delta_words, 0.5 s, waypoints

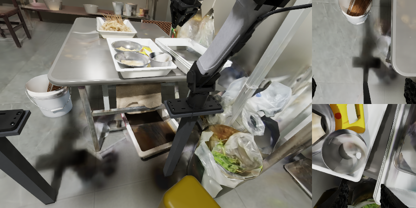R 102 115 641, -14 93 34, 78 -12 62, 36. L -532 29 485, -12 90 43, 96 -1 28, 94. Camera 342, 8 64 76, 99 -13 0

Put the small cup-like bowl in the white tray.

done
